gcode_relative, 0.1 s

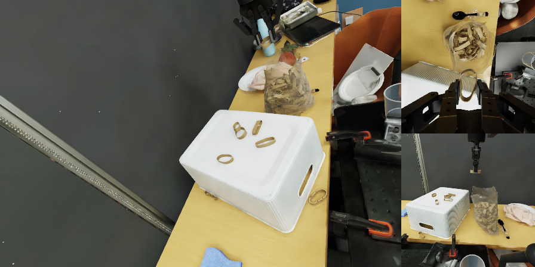R 574 -149 356, 0 0 -100, -97 -23 0, 24. Camera 295 380 577, 70 -43 -57, -71 -52 -48

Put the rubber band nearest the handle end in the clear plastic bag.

G91 G1 X1.9 Y-11.1 Z-25.4 A0.0 B0.0 C0.0 S21.5
